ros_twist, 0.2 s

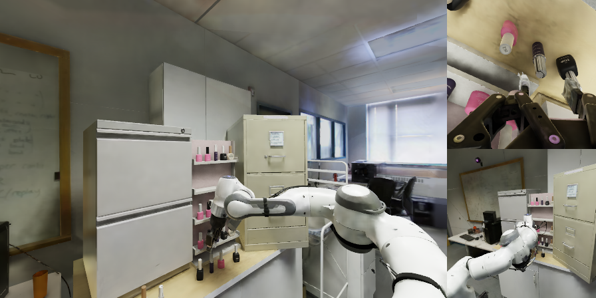R 730 -35 114, 25 11 -96, -48 88 -2, 47. Camera 35 452 573, 77 -63 1, -63 -77 -1

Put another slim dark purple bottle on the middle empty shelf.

twist: {linear: {x: 0.001, y: 0.001, z: -0.009}, angular: {x: 0.01, y: 0.02, z: 0.01}}
gripper: {position: 0.046}
